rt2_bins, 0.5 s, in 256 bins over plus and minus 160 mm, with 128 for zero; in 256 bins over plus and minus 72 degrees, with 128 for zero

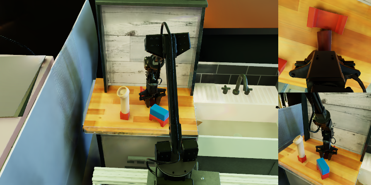R 344 64 17, -1 0 -100, 33 -95 0, 27. Camera -416 59 723, 76 5 -65, 7 -100 0

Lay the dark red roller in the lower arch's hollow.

0 126 129 146 128 127 127 181
